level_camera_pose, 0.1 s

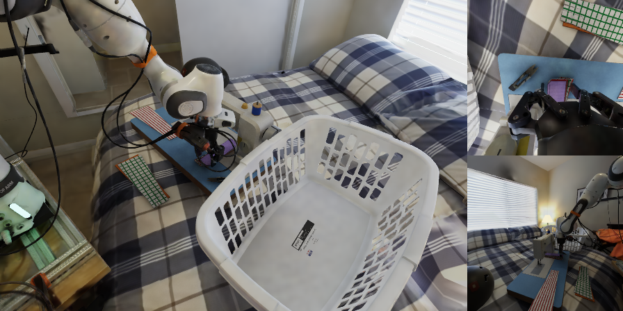R -88 640 630, -8 100 -3, -77 -5 64, 66. Camera 732, 1 70 71, 100 -2 0
R478660408492600497423495564066

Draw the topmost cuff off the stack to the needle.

R478660408492600498423496564066
